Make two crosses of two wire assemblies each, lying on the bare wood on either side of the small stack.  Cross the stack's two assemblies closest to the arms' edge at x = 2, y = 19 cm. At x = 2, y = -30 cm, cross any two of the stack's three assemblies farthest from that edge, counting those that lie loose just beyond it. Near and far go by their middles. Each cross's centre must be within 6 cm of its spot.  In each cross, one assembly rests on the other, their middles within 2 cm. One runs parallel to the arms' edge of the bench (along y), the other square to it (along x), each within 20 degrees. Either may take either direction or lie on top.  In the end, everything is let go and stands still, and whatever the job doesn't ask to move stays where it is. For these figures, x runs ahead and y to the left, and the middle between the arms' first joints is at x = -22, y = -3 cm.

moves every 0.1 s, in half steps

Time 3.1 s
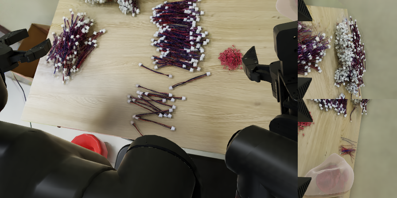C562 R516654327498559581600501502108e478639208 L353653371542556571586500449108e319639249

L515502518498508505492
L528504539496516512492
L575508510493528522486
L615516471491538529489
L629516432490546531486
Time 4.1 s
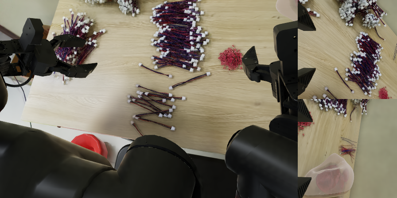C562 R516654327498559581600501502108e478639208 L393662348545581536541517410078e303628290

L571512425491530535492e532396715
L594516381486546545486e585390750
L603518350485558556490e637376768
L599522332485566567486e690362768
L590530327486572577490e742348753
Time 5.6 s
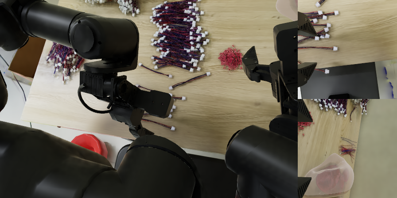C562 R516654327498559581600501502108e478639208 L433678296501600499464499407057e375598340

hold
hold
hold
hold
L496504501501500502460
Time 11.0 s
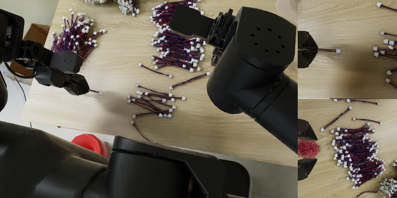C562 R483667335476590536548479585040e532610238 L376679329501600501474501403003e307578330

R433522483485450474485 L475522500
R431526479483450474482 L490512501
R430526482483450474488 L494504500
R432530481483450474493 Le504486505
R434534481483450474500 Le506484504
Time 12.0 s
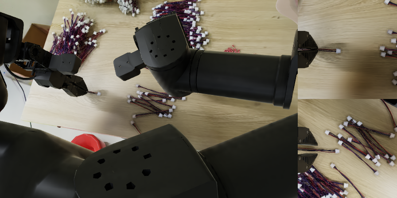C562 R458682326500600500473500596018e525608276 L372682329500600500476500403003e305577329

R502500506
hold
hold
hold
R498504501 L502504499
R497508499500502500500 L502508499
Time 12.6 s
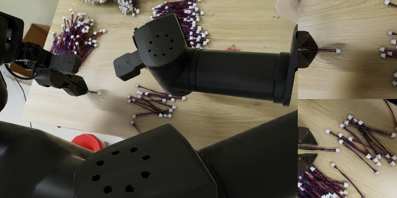C562 R458682326500600500473500596018e525607277 L373682330500600500476500403003e305577329

R497512497498504501500 L499510496
R497510497 L499508496
R499510496 L499508498
R499512496e500494506 L499510498
R499516496e500494506 L499512498
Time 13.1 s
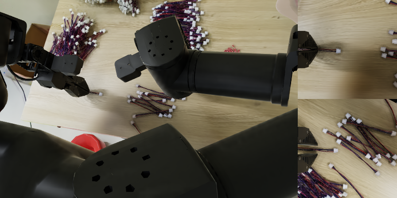C562 R457684326500600500475500597018e524607278 L373684330500600500476500403003e306577329

R503506501 L499508496e506492506
R500504500 L499504498e506490506
R499506498
R499508498
R499508496
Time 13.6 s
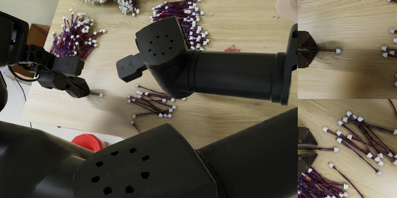C562 R458686326500600500475500597018e524607278 L373685329500600500476500403003e306576330

R499508496
R499506496
R500500500
hold
hold
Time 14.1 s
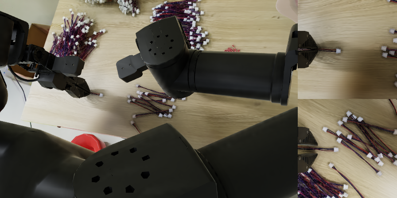C562 R458686326500600500474500597018e524607278 L373685329500600500476500403003e306576330

hold
R500500500500500500482 L500500500500500500514
R500500500500500500482 L500500500500500500513
R500500500500500500490 L500500500500500500510
hold
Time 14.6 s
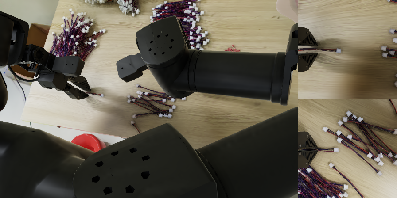C562 R458686326500600500474500597003e524607278 L373685329500600500476500403014e306576330

hold
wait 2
R500490500 L500490500
R500480500 L500480500
R499464503 L500464500
R501454502 L501454502
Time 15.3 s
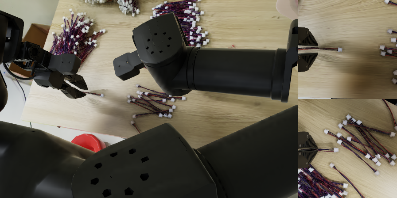C562 R457681326500600499474501597003e524606279 L372680329500600499476499403015e306574329

R501468504 L503470503
R501488504 L503490503
hold
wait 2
R510484492498502511498 L516488486500508500500
R518468485495504523498 L531476474500514500500
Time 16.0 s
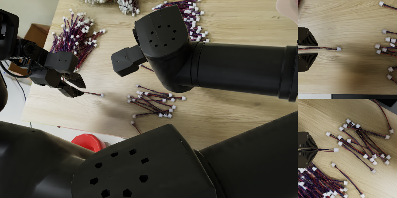C562 R458677325494600498475501597003e527604275 L375676327500600500473500404015e309573331

R530474481498528524498 L570476446500530500500
R531484479498548524498 L601482425500540500500
R530494471498554524498 L616490413499544498500
R534496471501556521498 L617498415499542498500
R533500467500554519498 L614508414499542498500e684498531
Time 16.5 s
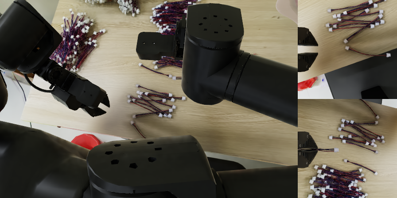C562 R466673320473596506518499598003e535603254 L400673307500600500441500419015e343574345

R533500467501554516498 L610516415499542498500e685492508
R536502469503554514498 L583526435501534502500
R535506467504554511498 L568534447501528502500
R534508465502556506498 L537534466501518502500
R532510464499556504498 L515530482498510501500
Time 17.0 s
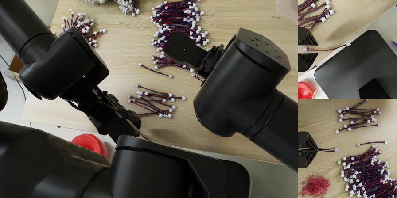C562 R475673314472593523560498580003e532610234 L418679294501600501423501436015e373576344

R527508467499556504498 L502518493
R527508469499556503498 L496508495
R543508472492564496498 L499502496e508490497
R550506468489574493498e521464488 L499502496e508488497
R556502461483586493498e535440484
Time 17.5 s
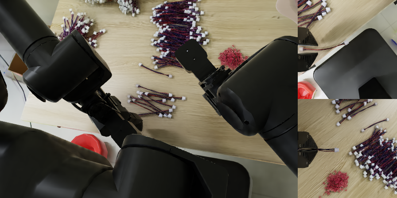C562 R478676309481593533585499553003e528614226 L419681293500600499422500438015e375576344

R568506451476596491498e536434481
R579518441465602491498e531440487
R582530431457602492498e525452493
R569540436453584493498e524460515
R541540452459556497498
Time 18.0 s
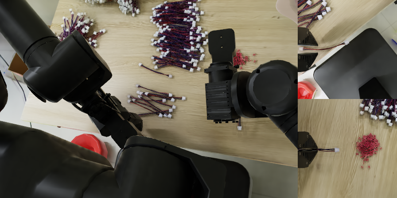C562 R490679300501599515600500491003e533605226 L418681293500600499422500438015e375576344

R516522484471528502498
R503512497474514505498e513492557
R504506505486506503498e512488540
R509502507
hold
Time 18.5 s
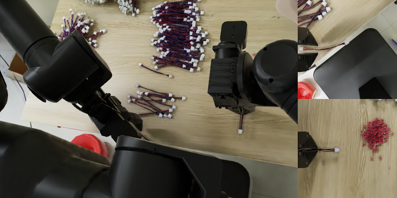C562 R491682299500600501598500481003e536604234 L418681293500600499422500438015e375576344

hold
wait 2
R499506498 L500506500
R499510498 L502510499500498500500
R499512498e507484508 L501512497
R499512498e510480511 L499514496
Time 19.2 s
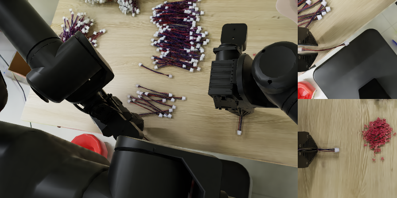C562 R491684298499600500598501480003e536603235 L419683293500600500422500437015e375577343

R506508500 L499514498
R503510501 L499512498
R503508501 L499512496
Re507486508 L499512496
Re510482509 L499508498
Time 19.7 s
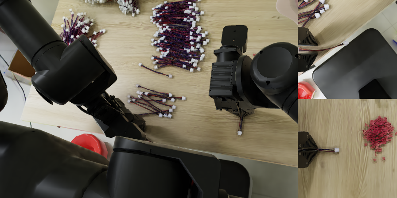C562 R491685298499600500598501480003e537601236 L419685293500600500422500437015e375578343

R504498501 L499506498
L499504496
L499504496
R500500500 L500500500
hold
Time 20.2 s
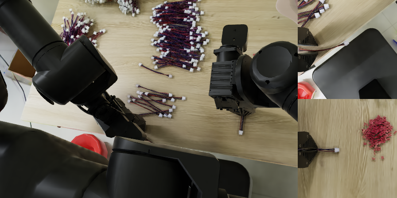C562 R491685299500600500598500481003e537600236 L419686293500600500422500437015e375579343

hold
hold
R501500502500500500514 L500500500500500500485
R501500502500500500514 L500500500500500500485
R500500500500500500511 L497500499500500500491
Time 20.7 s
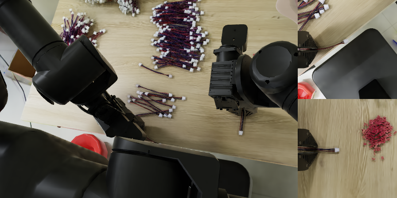C562 R491685299500600501598500481014e537600236 L419686293500600500422500437003e375579343

hold
hold
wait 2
R500490500 L500490500
R500480500 L500480500
R503464503 L505464502
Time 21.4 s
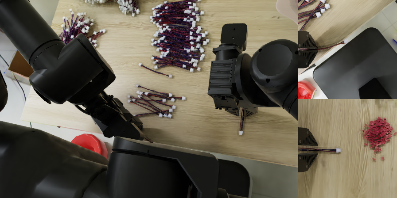C562 R491683298499600500598501481016e538598237 L418683293500600499422499437003e375577343

R503452503 L505454502
R504468505 L508470504
R502490506 L508488504
Re503490503 L503496503
Re503490503 L503498503
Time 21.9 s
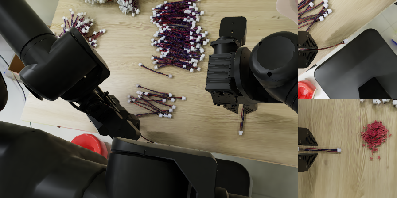C562 R491678298499600500598501481016e539595237 L418679293500600499422500437003e375574344

L503498503
hold
hold
hold
hold
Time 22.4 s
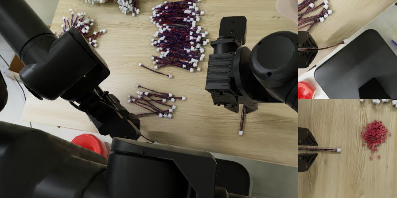C562 R491678299500600500598500481016e539595238 L419679293500600500422500437003e374574344

hold
hold
R490490508500490500500 L495494504500490500497
R476480517500480500500 L487488506500480500497
R444480539501462502500 L474488517500464500497
R420482557503448501500e466566605 L462490526500450500497
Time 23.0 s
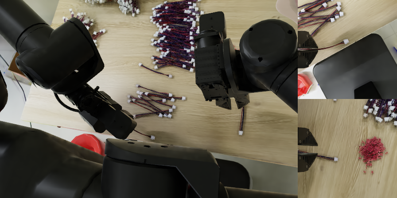C562 R484675302501600499600499502016e535604246 L415676295500600500437500423003e367574345

R403486568503444503500e471524635 L458494531500446500497
R414486570502442499500 L454496533500446500497
R415492567502442499500 L452498532501446502497
R414496568502442499500 L449498530501446502497
R412500562500442500500 L449500530501446502497
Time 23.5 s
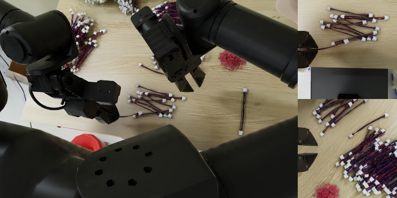C562 R461674318500600500585500552016e523607279 L404674304501600500482500402003e345572345

R412504562502442499500 L448500528499446503497
R415510559500444500500e410476607 L450502526498446501497
R417516559500444500500e404466601 L450502528500446500497e396520468
R439518555503452497500 L447504525501448502497e400524463
R447524542501462497500 L450506521498446501497
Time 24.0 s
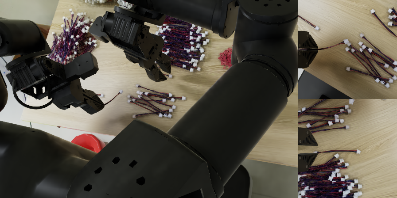C562 R441679331499600499553501585016e503601303 L391674312501600501532501405003e320574338

R472520529503472497500 L450506521496446501497
R484516516503480497500e482472521 L451508523498446501497
R495510504502490499500 L452508525500446500497
L450510521498446501497
Re503470509 L452514521498446501497
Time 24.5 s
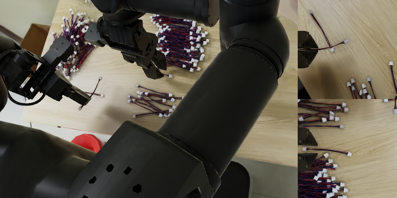C562 R438682334499600500542500591016e499595307 L379676320501600501574500433003e299579323

Re504460511 L454516520498448501497
R508496506 L464520512498456501497
L471522508498464501497
L483520500496476501497
R499502496e499454511 L490516497498486501497
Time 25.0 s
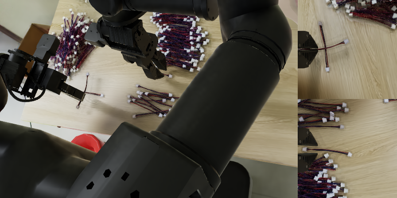C562 R438682334499600500542500591016e500591308 L373680324501600501592500460003e291582313

Re499454511 L494510496e497512492
R509496507 L497504492
L499502496
R497504499
R497502499
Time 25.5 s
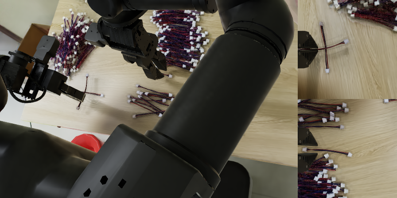C562 R439681334500600500542500591016e500587309 L372681323501600501592500462003e291583312

hold
hold
hold
hold
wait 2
R499506498500502500500 L503504501
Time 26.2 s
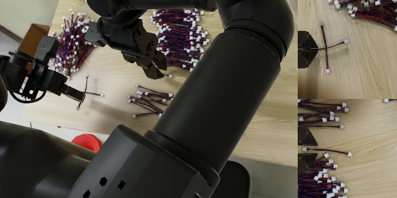C562 R439681334500600501542499591016e500586309 L372681323501600501592500462003e291583312

R501510497 L503508503
R503514497497502499500e498482505 L505510502
R504516499e496478506 L503510501
R508512506 L502512499
R506512504 L502512499
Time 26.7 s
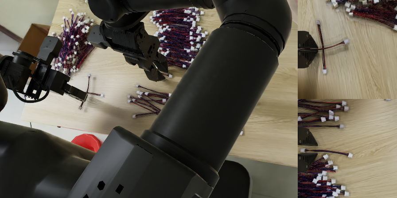C562 R439684334500600500543500590016e500584310 L373683324501600501593500462003e292583313

R503512501 L501508497
R502512499e499488503 L501504496
R502510499e497484503
R506504504
R503504501
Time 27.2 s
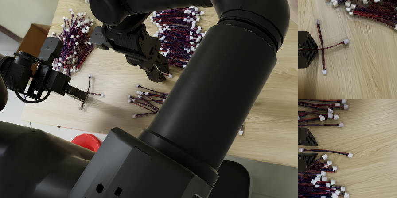C562 R439686334500600499543501590016e499582310 L373684324501600501593500462003e292584314

R503506501
R500500500 L500500500
hold
hold
hold
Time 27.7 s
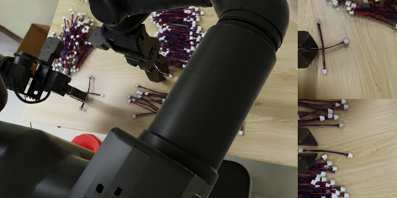C562 R439686334500600500543500590016e499582310 L373684324501600501592500462003e292584314

R501500502500500500484 L500500500500500500514
R501500502500500500484 L500500500500500500513
R500500500500500500491 L500500500500500500510
hold
hold
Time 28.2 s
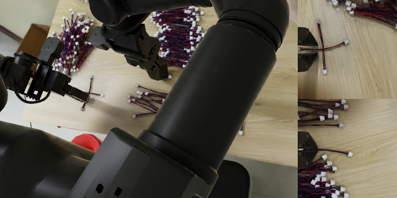C562 R439686334500600500543500590003e499582310 L373684324501600501592500462015e292584314

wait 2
R500490500 L500490500
R500480500 L500480500
R501464502 L501464504
R501454504 L501454504
R499468504 L502468506
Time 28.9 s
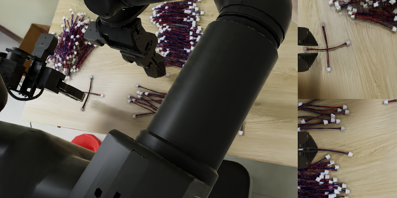C562 R439679333500600499543501590003e499578311 L373677323500600500592500462015e291582312

R499488504e501482502 L502488506
Re500488500
hold
hold
hold
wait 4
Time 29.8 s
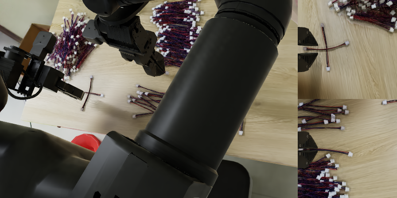C562 R439679334500600500543500590003e501576310 L373677324501600501592500462015e290582311

R519492489500498500498 L496480499500500500531
R536482477500494500498 L492460501500500500531
R577482459500490500498 L484444510502500499540
R602484441502486499498 L472438512502500499539
R617490430500486500498 L477454514504500499540
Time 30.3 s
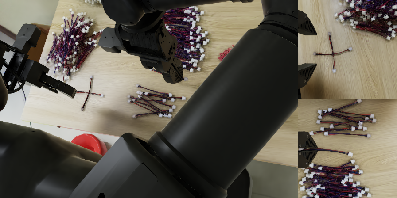C562 R453676325500600499536500593003e513575302 L368666324500600499592500462061e286581304

R614492427501486502498e606480396 L485472512504500499540
R617498428502488499498e600478379 L493488505500500500533
R618500425502486499498 L499496503500498500521
R615506424500486500498 L501500502500500500510
R612512421498488501498
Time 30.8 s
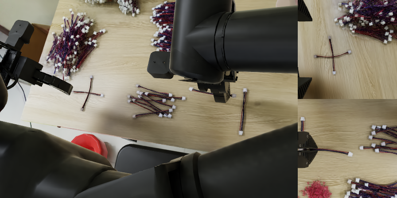C562 R482675308500600500523500597003e538571270 L367663325500600501592500462108e285581301

R596518429498490501498
R583524433498490501498e519556305
R553528450498494501498e505558354
R536532458498496501498e495546400
R514524468
